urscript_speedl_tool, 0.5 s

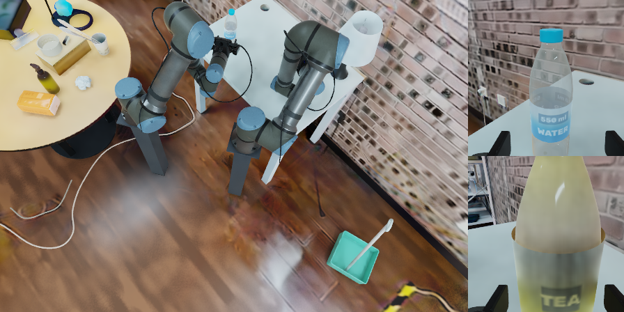R 397 1328 1181, -22 27 94, 97 1 23, 87. L 47 1287 1207, 21 25 95, 98 -1 -21, 88. Camera 2200, 6 92 40, 100 -6 0

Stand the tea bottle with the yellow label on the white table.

speedl(in_tool([0.000, -0.001, -0.110, -0.01, 0.02, 0.00]), a=5) # right
rq_move(1) # right
speedl(in_tool([0.000, 0.000, 0.000, 0.00, 0.00, 0.00]), a=5) # left
rq_move(0) # left
